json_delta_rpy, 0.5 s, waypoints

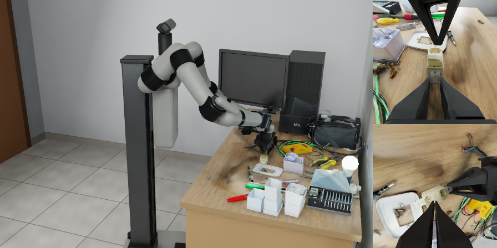R 477 29 64, -1 37 -93, 43 84 33, 2. L 492 95 20, -12 -86 -50, -99 15 -1, 19. Base. Camera 324 -1732 829, -11 93 -34, 99 12 0

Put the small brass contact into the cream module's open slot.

{"right": {"position": {"x": -2.0, "y": 20.7, "z": 0.8}, "rotation": {"roll": 2.5, "pitch": -4.5, "yaw": 15.6}, "grip": 0.00}, "left": {"position": {"x": 0.0, "y": 0.0, "z": -0.2}, "grip": 0.16}, "base": {"forward": -0.1, "left": 0.0, "turn_left": 0.0}}
